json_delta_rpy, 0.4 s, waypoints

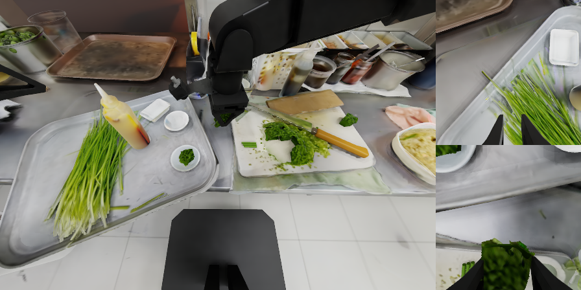R 452 17 78, 0 5 -100, 98 19 1, 38. L 457 395 163, 60 -27 -75, -43 -90 -1, 15. Base. Camera 218 27 340, 50 0 -86, 0 -100 0

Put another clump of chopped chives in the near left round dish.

{"right": {"position": {"x": 32.2, "y": 106.2, "z": -4.7}, "rotation": {"roll": 0.6, "pitch": -0.3, "yaw": -12.7}, "grip": 0.37}, "left": {"position": {"x": -0.1, "y": -0.2, "z": -0.3}, "rotation": {"roll": 0.0, "pitch": 0.1, "yaw": 0.0}, "grip": 0.16}}
